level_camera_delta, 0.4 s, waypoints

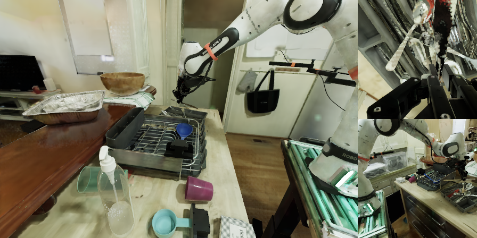R 14 300 876, -13 97 19, -75 3 -66, 12. Camera 458, 1 44 90, 100 -3 0

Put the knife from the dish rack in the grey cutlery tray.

R519556570502481505488
